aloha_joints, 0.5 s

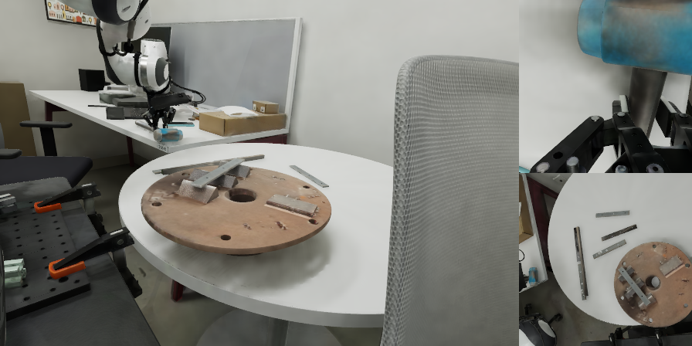R joints 39 69 20 -61 -24 142 -37, 512 654 27, 13 23 -96, -98 -12 -16, 27. Camera 150 -499 298, 57 75 -34, 81 -58 9
[0.673, 1.203, 0.349, -1.069, -0.416, 2.487, -0.645, 0.32]

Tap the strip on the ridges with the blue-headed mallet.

[0.712, 1.243, 0.324, -1.008, -0.460, 2.536, -0.674, 0.55]
